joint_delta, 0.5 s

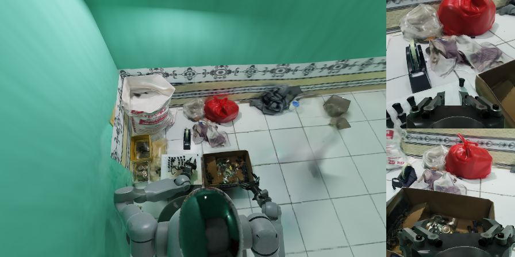R joints -106 76 55 116 9 -13 -32, 315 -324 255, 80 24 -55, 29 -96 2, 97. L joints 29 -58 56 -89 -65 2 -43, 479 16 147, 73 -25 -63, -34 -94 -1, 24. Camera 46 35 1534, 44 -2 -90, -4 -100 0

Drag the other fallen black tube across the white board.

L478500423438312653330487
